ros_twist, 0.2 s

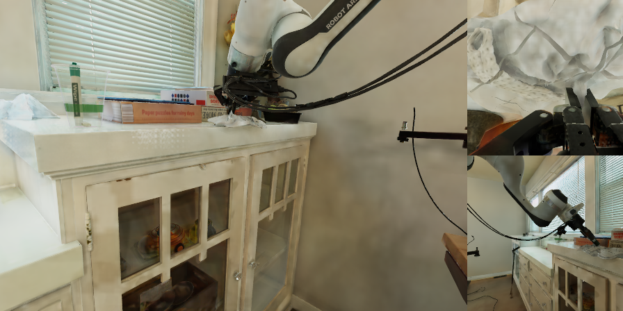R 737 -176 44, 43 -52 -74, 77 64 0, 9. Camera 396 509 63, 42 -89 -20, -90 -44 6

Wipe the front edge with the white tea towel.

twist: {linear: {x: 0.000, y: 0.000, z: 0.000}, angular: {x: 0.00, y: 0.00, z: 0.00}}
gripper: {position: 0.000}
